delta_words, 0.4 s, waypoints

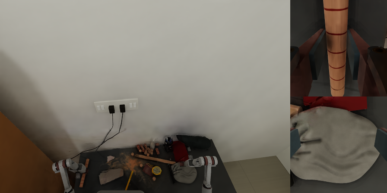R 345 1181 440, 1 96 29, 100 -2 2, 78. L -433 1251 402, -1 99 15, -100 -1 0, 22. Camera 1275, 2 72 70, 100 -2 0

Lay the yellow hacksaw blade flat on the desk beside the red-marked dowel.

R right 0 tipaway 0 L right 2 down 1 near 1 tipright 1 open 16
